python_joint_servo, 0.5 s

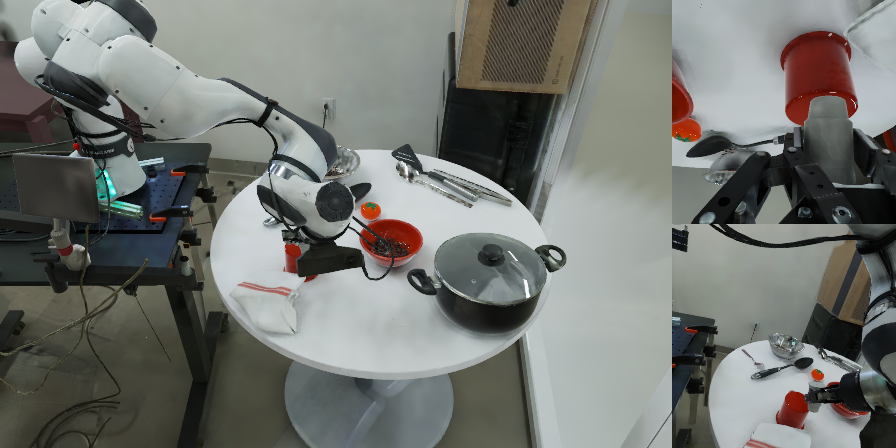R joints -68 59 41 -92 -11 108 -130, 501 -216 134, -20 62 -76, -96 -26 3, 40. Camera 562 -1166 924, 1 79 -62, 100 -1 0
arm.servo_j([-1.188, 1.036, 0.723, -1.612, -0.184, 1.893, -2.264])
arm.gripper.move(0.040)

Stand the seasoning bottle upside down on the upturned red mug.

arm.servo_j([-1.225, 1.229, 0.756, -1.457, -0.056, 1.642, -2.330])
arm.gripper.move(0.000)
